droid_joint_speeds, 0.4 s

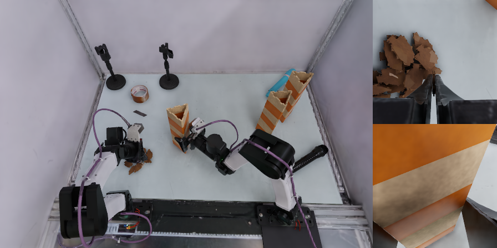R joints 53 117 43 72 3 1, 316 91 98, 65 76 -3, 76 -65 0, 73. L joints 7 64 27 -25 27 9, 222 255 47, 48 -42 -77, -27 -91 33, 2. Camera -184 21 963, 53 6 -85, 4 -100 -4

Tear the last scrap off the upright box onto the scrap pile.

[0.00, -0.03, -0.01, 0.00, 0.00, -0.01, 0.00, 0.00, 0.00, 0.00, 0.00, 0.01, 0.00, 0.69]
